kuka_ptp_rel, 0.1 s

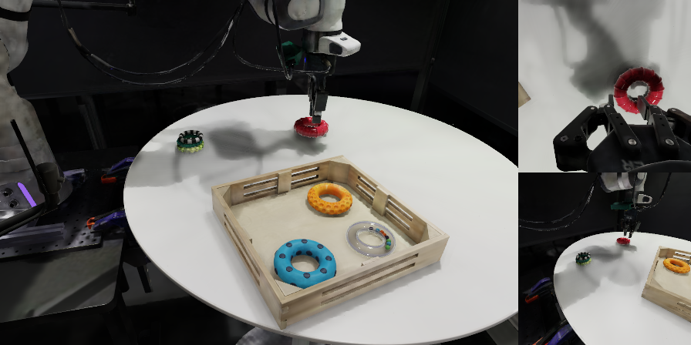R joints -4 35 10 -91 -8 125 19, 696 48 61, 1 0 -100, 17 99 0, 42. Camera 376 -760 434, 18 82 -54, 98 -20 1

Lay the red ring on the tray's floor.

PTP_REL {A1 -0.04, A2 0.06, A3 0.02, A4 0.04, A5 -0.02, A6 0.03, A7 -0.01}
GRIP(42.7)
